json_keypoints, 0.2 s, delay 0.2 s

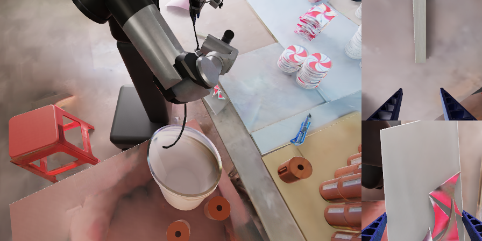R 221 -77 27, -19 29 -94, 86 51 -1, 92. L 172 265 92, 2 -1 -100, -36 -93 0, 49. Camera 186 -665 850, -7 42 -91, 100 6 -5
{"right": {"points": [243.3, -111.7, 140.2, 173.1, -105.8, 28.2, 269.1, -48.9, 26.6]}, "left": {"points": [169.0, 266.4, 211.7, 159.4, 232.6, 91.9, 183.9, 297.1, 91.6]}}

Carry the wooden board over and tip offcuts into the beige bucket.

{"right": {"points": [245.4, -110.0, 166.5, 193.2, -93.0, 54.1, 254.1, -56.8, 53.6]}, "left": {"points": [169.0, 266.6, 211.6, 159.2, 232.2, 91.8, 184.1, 297.9, 91.5]}}
